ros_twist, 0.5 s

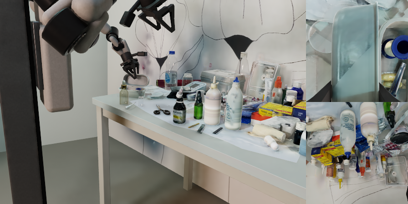R 281 -253 369, 57 1 -82, 2 100 3, 89. L 462 364 92, 27 -41 -87, -73 -68 9, 33. Camera -205 -1116 401, 45 85 -27, 89 -46 1

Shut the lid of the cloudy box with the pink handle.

right_twist: {linear: {x: 0.000, y: 0.000, z: 0.000}, angular: {x: 0.00, y: 0.00, z: 0.00}}
right_gripper: {position: 0.089}
left_twist: {linear: {x: -0.028, y: -0.032, z: 0.009}, angular: {x: 0.45, y: -0.51, z: 0.01}}
left_gripper: {position: 0.030}
